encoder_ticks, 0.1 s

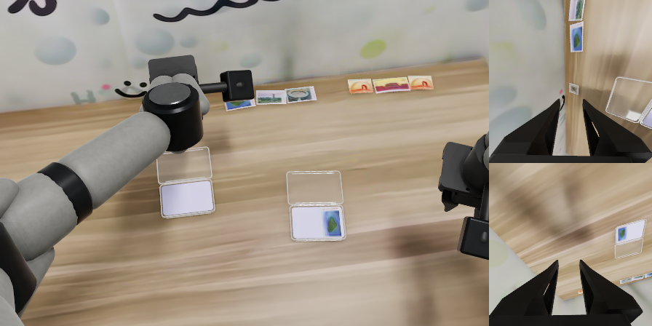R joints -60 77 -73 -111 -36 -34 -55, 342 -267 121, 1 0 -100, 40 92 0, 35. L joints -49 21 -62 -79 -20 44 -36, 599 90 81, 54 -1 -84, -84 -1 -54, 38. Camera 25 66 830, 51 -7 -86, -14 -99 0
1367,2929,1220,789,1639,1657,1418,35,1492,2291,1339,1145,1817,2552,1635,38

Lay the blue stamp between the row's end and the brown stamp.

1367,2929,1220,789,1639,1657,1418,35,1489,2292,1337,1146,1820,2554,1628,38
